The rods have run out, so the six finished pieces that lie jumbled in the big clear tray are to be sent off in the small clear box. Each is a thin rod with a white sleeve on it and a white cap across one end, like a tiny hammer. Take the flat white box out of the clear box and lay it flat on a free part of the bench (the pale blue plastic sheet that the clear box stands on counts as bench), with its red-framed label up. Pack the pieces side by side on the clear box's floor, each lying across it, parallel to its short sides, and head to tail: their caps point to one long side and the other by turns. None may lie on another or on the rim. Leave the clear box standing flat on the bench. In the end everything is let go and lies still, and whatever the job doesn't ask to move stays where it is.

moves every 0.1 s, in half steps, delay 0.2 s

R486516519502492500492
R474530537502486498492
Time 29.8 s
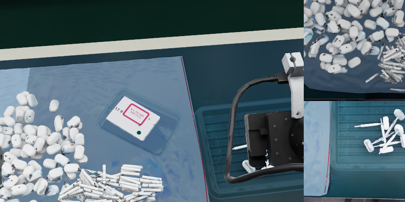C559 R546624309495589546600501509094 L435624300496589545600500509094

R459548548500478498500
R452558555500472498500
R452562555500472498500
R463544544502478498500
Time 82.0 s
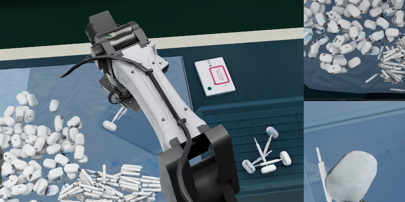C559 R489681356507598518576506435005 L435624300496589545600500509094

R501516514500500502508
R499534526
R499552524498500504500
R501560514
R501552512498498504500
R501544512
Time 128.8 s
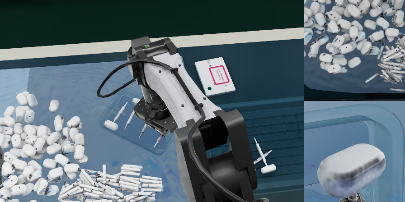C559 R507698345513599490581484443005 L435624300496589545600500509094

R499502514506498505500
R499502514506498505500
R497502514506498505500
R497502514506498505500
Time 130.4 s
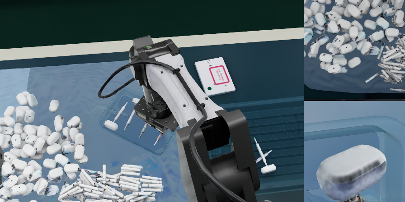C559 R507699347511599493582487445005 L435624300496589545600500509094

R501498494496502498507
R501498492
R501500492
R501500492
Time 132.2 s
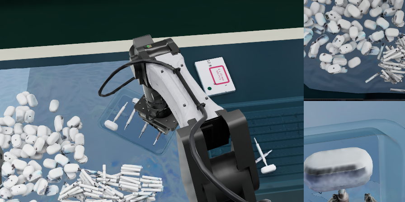C559 R507699347511599493582487443017 L435624300496589545600500509094

R508400499504484500500
R536410484504472498500
R561414476510462499500
R563426478512464499500
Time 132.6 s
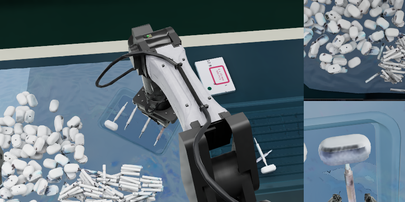C559 R507691348510599494583488446017 L435624300496589545600500509094

R575436492520462502500
R576452506526456503500
R564470505522460502500
R565468509526458503500
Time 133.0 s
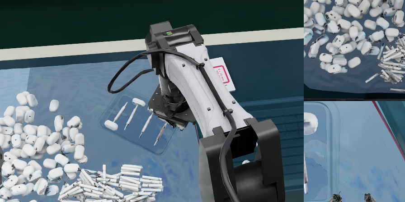C559 R516683342511599494590488459017 L435624300496589545600500509094

R569468513530454505500
R559468510528458505500
R565464513529456507500
R567464513531452507500
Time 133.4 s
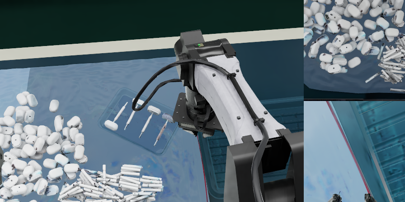C559 R528683337510600498596490474017 L435624300496589545600500509094

R553470508525458507500
R557468508527456509500
R557468508529450511500
R546472507525456511500
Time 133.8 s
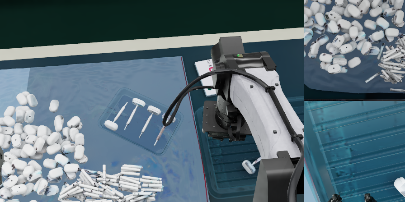C559 R540681335508600504599492490017 L435624300496589545600500509094

R547470509525458509500
R539470512527458509500
R536474506525460509500
R533472508525464509500
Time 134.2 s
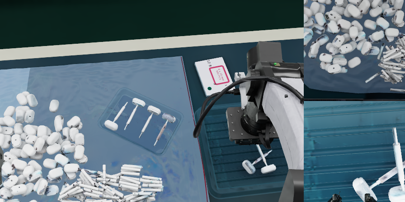C559 R550681332503600508600497506017 L435624300496589545600500509094

R517472514523472506500
R510472515523476506500
R508474515521478506500
R513474513522482504500
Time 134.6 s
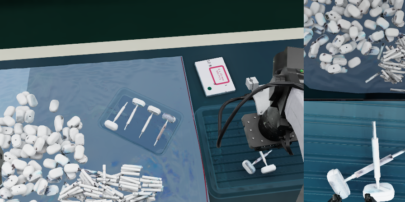C559 R556680331498599510598500517017 L435624300496589545600500509094

R515472512522484504500
R511472511522484504500
R511472511522484504500
R511474511520486504500
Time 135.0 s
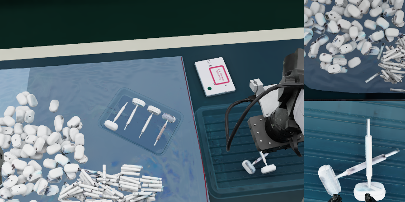C559 R558680330496599511597501523017 L435624300496589545600500509094

R505474513520488502500
R501474514520490502500
R497474514518492502500
R497474514518494502500
